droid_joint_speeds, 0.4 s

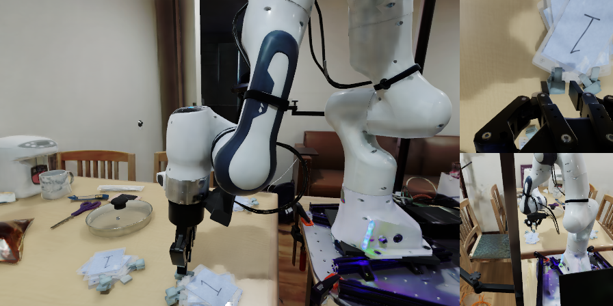R joints 45 19 -19 -147 8 168 16, 428 177 55, 9 -4 -100, -7 100 -5, 33. Camera 257 609 417, 16 -96 -23, -99 -16 1

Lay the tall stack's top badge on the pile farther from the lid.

[-0.03, 0.02, 0.03, 0.01, 0.00, 0.02, 0.00, 0.63]
